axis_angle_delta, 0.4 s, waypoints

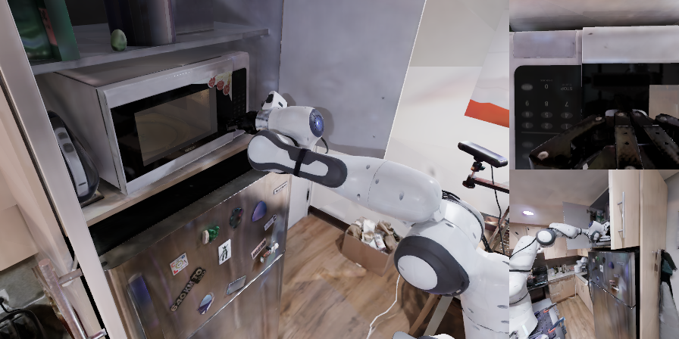R 839 -218 102, 95 -17 -27, 18 98 1, 0. Camera 252 540 512, 46 -72 -52, -84 -54 0

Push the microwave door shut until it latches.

position: 1.4 -0.1 -0.3; rotation: -0.75 0.42 -0.51 0.8
